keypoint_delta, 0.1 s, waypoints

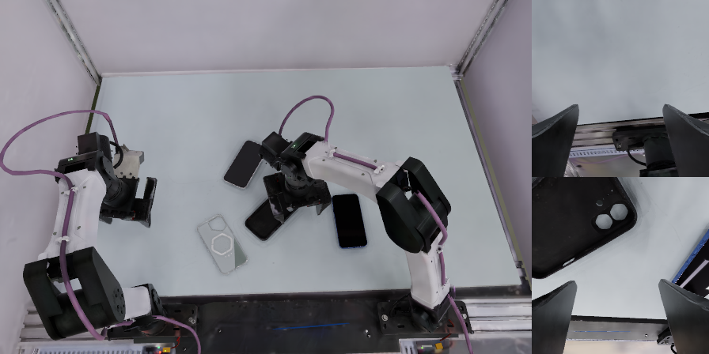R 66 916 406, 2 100 8, 97 -4 25, 88. L -337 857 367, 3 98 19, 99 -1 -11, 88. Camera 972, -2 87 48, 100 2 0

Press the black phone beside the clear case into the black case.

R532487509485495495493505501 L501500500502501497494500501
